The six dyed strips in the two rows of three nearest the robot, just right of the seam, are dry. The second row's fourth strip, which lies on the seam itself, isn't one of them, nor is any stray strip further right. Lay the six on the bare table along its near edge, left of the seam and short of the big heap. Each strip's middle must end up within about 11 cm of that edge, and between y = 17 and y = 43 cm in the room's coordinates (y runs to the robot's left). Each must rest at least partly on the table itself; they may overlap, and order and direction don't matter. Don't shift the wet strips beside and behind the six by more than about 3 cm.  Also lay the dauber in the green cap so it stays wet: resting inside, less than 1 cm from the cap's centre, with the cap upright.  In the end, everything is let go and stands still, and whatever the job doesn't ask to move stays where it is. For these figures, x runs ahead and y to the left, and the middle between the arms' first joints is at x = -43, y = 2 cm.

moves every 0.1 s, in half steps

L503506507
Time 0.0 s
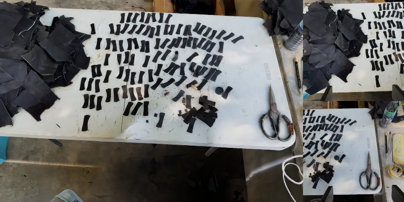C564 R593586304502587548600501494088 L412587313503588548600501493087

L509520522495500495500
L523546544487500490500
L543578574480500485500
L571616600471502481500
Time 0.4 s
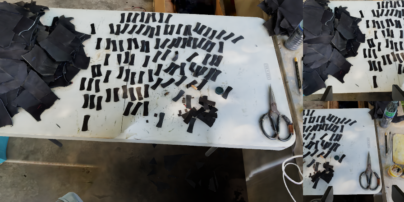C564 R593586304502587548600501494088 L415591317506589544600497493087

L608654621463502480500
L651694630456502483500
L632662602463500488500
L667688594461500494500
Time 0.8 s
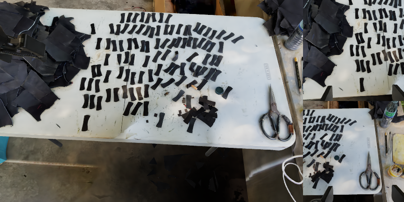C564 R593586304502587548600501494088 L429610332513595530599488493087

L628640561472500498500
L667676555467500501500
L706710539465500506500
L674676526471500505500
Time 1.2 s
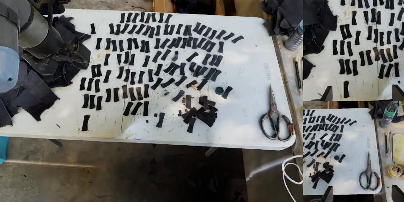C564 R593586304502587548600501494088 L448631339514598516599487495087

L704704506470500511500
L651650496478500509500
L672674475477500515500
L683688456477502517500
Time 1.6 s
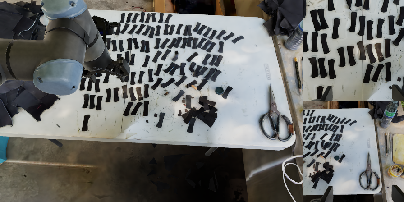C564 R593586304502587548600501494088 L469652340510599506599491496087

L648652459481502515500
L647656444483502516500
L627640441487502516500
L603614450492500513500
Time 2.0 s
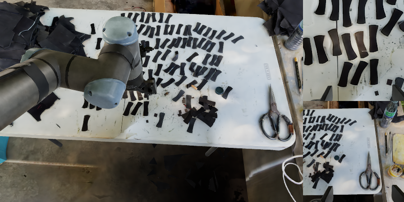C564 R593586304502587548600501494088 L485669335504600499600496496087

L571582461494500509500
L543550474497500506500
L523528485
L511514494
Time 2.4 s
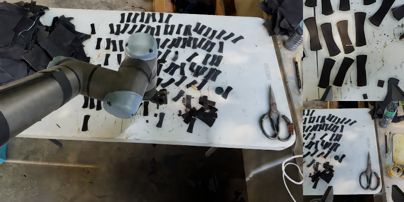C564 R593586304502587548600501494088 L494678330500600497600500496087

L505508497
L502504498
hold
hold
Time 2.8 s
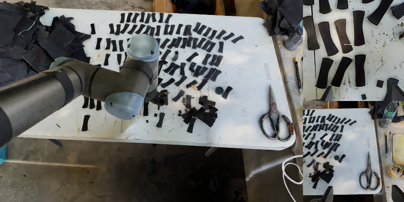C564 R593586304502587548600501494088 L495679330500600497600500496087

hold
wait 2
L499504504500500500460
L499510506500500500460
L501514508500500500460
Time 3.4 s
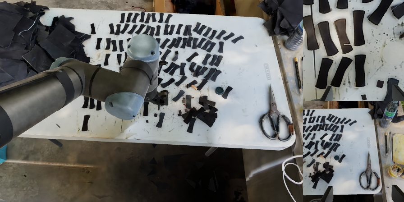C564 R593586304502587548600501494088 L495679330500600496600500496080

L500518510
L500514510500500500460
L500514510500498500466
L501512508500498500477
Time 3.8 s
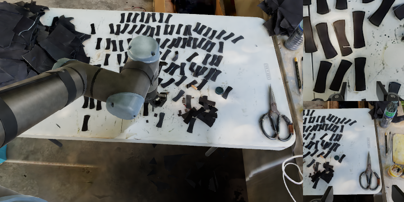C564 R593586304502587548600501494088 L495681331500600496600500496041

L499512508500498500477
L499512508500498500490
L499510508
L499510508
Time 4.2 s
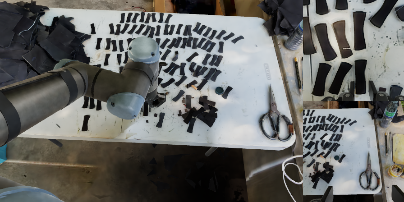C564 R593586304502587548600501494088 L495683331500600496600500497024

L501510508
L501508506
L501508506
L499508504
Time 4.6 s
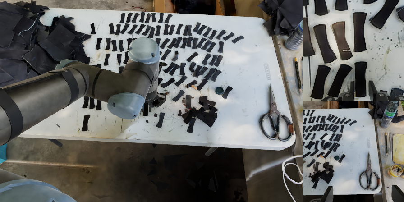C564 R593586304502587548600501494088 L495684332500600496600500497024

L499508504
L499506504
L499506504
L500508502
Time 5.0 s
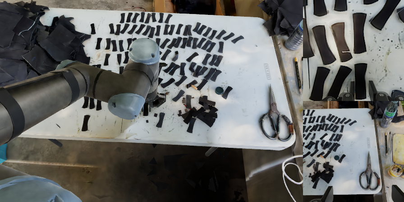C564 R593586304502587548600501494088 L495685332500600496600500497024

L500508502
L500506502
L498506502
L498504502
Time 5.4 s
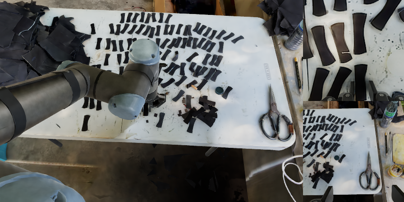C564 R593586304502587548600501494088 L495686332500600496600500497024

L498504502
L498504502
hold
L500504500
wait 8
L498500500
L498500500
L498500498500500500476
